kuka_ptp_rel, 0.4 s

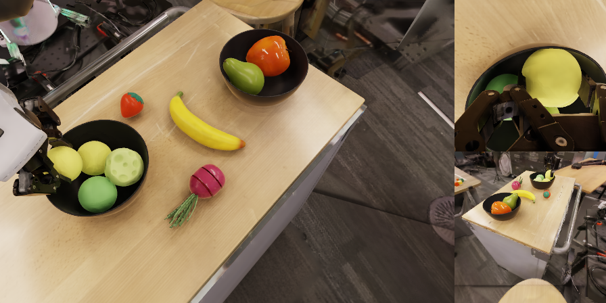R joints -19 13 -3 -115 10 122 -77, 534 -192 70, -2 16 -99, -74 66 12, 55. Camera 879 -195 553, -30 35 -89, 76 65 0

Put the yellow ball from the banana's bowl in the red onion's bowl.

PTP_REL {A1 0.18, A2 -0.03, A3 -0.19, A4 -0.07, A5 0.10, A6 0.20, A7 -0.05}
GRIP(64.7)
